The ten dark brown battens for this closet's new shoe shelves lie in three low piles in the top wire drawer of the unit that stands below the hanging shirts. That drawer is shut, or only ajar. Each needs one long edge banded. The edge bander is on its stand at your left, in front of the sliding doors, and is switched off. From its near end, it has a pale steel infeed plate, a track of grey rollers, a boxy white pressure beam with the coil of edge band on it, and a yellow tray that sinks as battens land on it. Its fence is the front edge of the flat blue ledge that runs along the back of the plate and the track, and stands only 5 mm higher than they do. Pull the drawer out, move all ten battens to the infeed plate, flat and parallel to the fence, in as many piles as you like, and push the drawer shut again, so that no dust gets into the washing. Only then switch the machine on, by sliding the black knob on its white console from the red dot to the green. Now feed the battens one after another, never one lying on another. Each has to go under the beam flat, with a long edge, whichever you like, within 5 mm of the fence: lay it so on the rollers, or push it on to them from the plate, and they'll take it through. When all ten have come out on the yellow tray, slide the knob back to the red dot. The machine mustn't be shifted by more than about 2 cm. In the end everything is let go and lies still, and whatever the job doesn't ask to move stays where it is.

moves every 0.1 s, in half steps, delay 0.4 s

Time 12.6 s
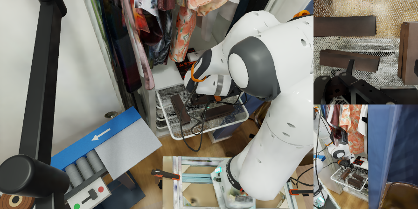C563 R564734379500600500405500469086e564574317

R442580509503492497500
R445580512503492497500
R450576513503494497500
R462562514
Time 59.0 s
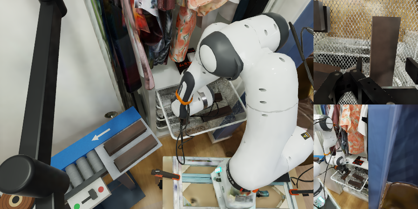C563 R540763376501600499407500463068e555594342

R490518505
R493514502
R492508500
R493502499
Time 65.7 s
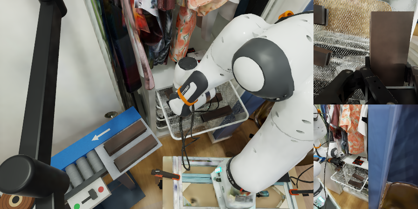C563 R531735368500600500412500453046e565574318

R499504501
R499504501
R499504501
R499504501
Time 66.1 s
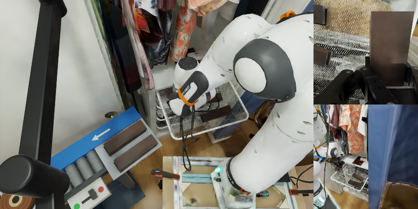C563 R531735368500600500412500452046e565573317

R499504501
R499504501
R491486498500490500490
R484466494500482500490
R471434487500468500490
R460404482500458500490
R452382478501450501490
R452370475503446503490
R456368473503446503490
R458370472501446501490
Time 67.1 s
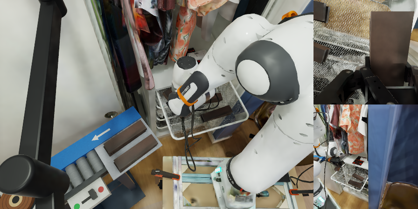C563 R529732366501600499417500444046e566572314

R459372471501446501490
R456374471501446501490
R455382469501446501490
R453388468501446501490
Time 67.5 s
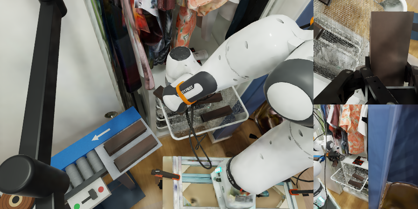C563 R521714363501600499439500421046e575567300

R449402464501448501490
R449414461501450501490
R444430454501450501490
R440442447501450501490
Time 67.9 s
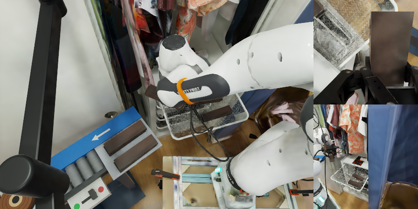C563 R516699359501600499460500408046e582565290

R437456442501452501490
R434466439500452500490
R434476436500454500490
R431484436500456500490
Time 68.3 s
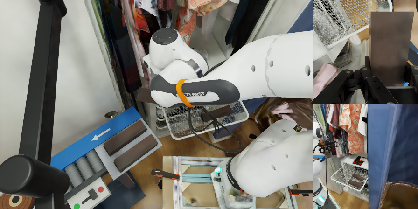C563 R508688352500600500486500401046e587565284

R431488436500458500490
R429492435500458500490
R428494436500458500490
R425496437499458499490
